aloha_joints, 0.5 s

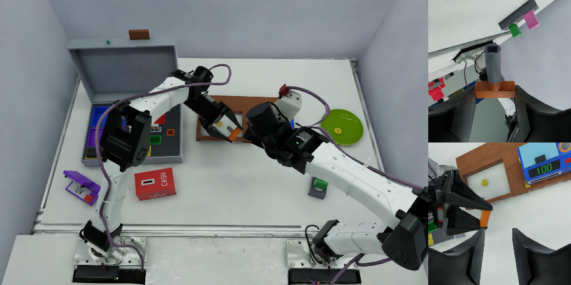R joints 45 73 62 -35 33 57, 291 -108 234, 79 3 -61, -24 -90 -37, 34. L joints -29 132 109 -57 50 -66, 332 -49 150, -27 -73 -63, 61 -64 47, 46. Camera -166 6 976, 49 0 -87, 1 -100 0
[-0.503, 2.300, 1.906, -0.992, 0.871, -1.153, 0.52, 0.792, 1.270, 1.075, -0.607, 0.573, 0.995, 0.38]

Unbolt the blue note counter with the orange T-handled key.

[-0.453, 2.229, 1.900, -0.979, 0.992, -1.367, 0.38, 0.842, 1.415, 1.149, -0.432, 0.633, 1.056, 0.38]
